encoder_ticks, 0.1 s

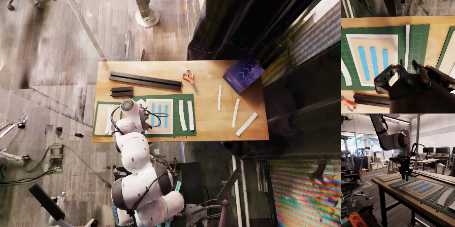R joints 21 11 -5 -133 -3 144 20, 500 137 42, 0 0 -100, 4 100 0, 32. Camera 225 -60 1308, 24 -1 -97, -3 -100 0
2282,2175,1992,534,2016,3682,2279,32

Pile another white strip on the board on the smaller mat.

2283,2186,1993,535,2018,3692,2280,32
